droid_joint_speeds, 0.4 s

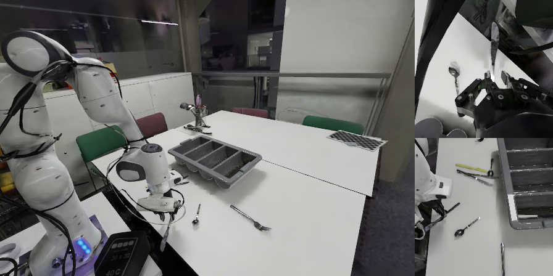R joints 5 8 -25 -166 30 172 -89, 289 -156 35, 0 0 -100, -64 77 0, 34. Camera 51 -684 650, 63 65 -42, 69 -72 -7

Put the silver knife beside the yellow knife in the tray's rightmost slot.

[-0.20, 0.11, 0.26, 0.05, 0.28, 0.06, -0.21, 0.60]
